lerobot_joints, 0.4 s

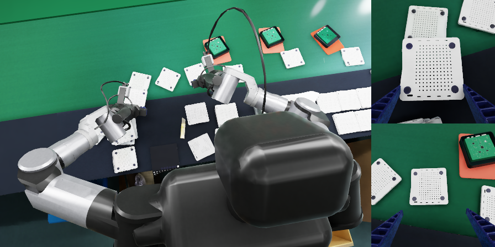R joints -51 -28 50 -86 -22 66 -39, 515 -71 90, 60 11 -79, 17 -98 -1, 103. L joints -48 74 -76 -99 39 27 37, 437 288 58, 53 -18 -82, -30 -95 2, 100. Camera 74 106 1022, 24 -5 -97, -17 -99 1
{"right_j1.pos": -51.1, "right_j2.pos": -28.4, "right_j3.pos": 50.1, "right_j4.pos": -85.6, "right_j5.pos": -22.3, "right_j6.pos": 66.3, "right_j7.pos": -38.7, "right_grip.pos": 100, "left_j1.pos": -48.0, "left_j2.pos": 73.9, "left_j3.pos": -75.9, "left_j4.pos": -98.9, "left_j5.pos": 38.8, "left_j6.pos": 27.0, "left_j7.pos": 37.1, "left_grip.pos": 97}

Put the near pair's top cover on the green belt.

{"right_j1.pos": -51.1, "right_j2.pos": -28.4, "right_j3.pos": 50.1, "right_j4.pos": -85.6, "right_j5.pos": -22.3, "right_j6.pos": 66.3, "right_j7.pos": -38.7, "right_grip.pos": 100, "left_j1.pos": -51.4, "left_j2.pos": 70.7, "left_j3.pos": -77.4, "left_j4.pos": -87.9, "left_j5.pos": 46.2, "left_j6.pos": 25.1, "left_j7.pos": 39.4, "left_grip.pos": 87}
